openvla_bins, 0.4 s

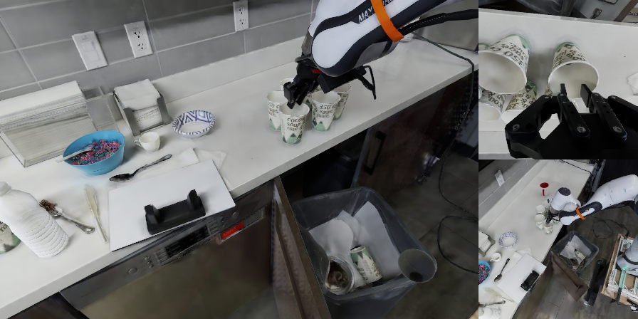R 164 -168 768, -15 52 84, -82 42 -40, 31. Camera 517, -7 -76 -65

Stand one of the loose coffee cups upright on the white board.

129 134 133 128 128 128 92
